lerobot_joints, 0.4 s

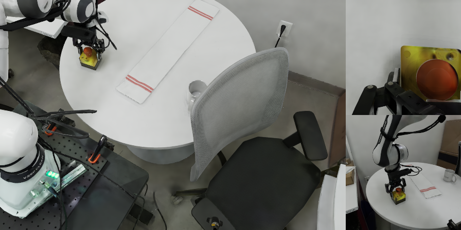R joints 20 49 2 -101 1 131 8, 507 213 37, -33 -8 -94, -22 97 0, 82. Camera -7 -526 1098, 38 23 -90, 51 -86 0
{"j1.pos": 19.9, "j2.pos": 49.0, "j3.pos": 1.8, "j4.pos": -101.1, "j5.pos": 1.3, "j6.pos": 131.4, "j7.pos": 7.6, "grip.pos": 92}

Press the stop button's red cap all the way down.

{"j1.pos": 20.8, "j2.pos": 33.9, "j3.pos": 1.1, "j4.pos": -118.4, "j5.pos": 0.2, "j6.pos": 145.1, "j7.pos": 8.9, "grip.pos": 100}
